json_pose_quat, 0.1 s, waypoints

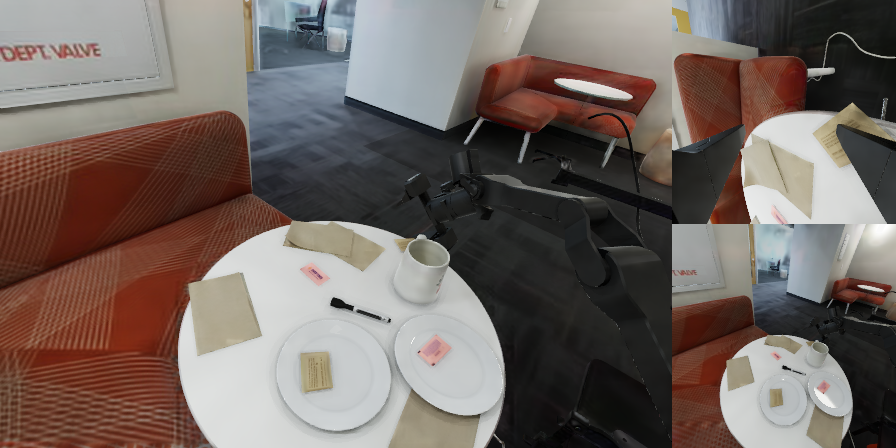R 560 -332 61, 70 -3 -71, -71 -4 -70, 86. Camera 295 318 522, 48 -64 -60, -74 -66 11
{"arm": {"position": [0.560, -0.332, 0.061], "rotation": [0.254, -0.662, 0.646, -0.284], "gripper": 0.086}}

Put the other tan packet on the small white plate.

{"arm": {"position": [0.560, -0.333, 0.043], "rotation": [0.253, -0.661, 0.647, -0.283]}}
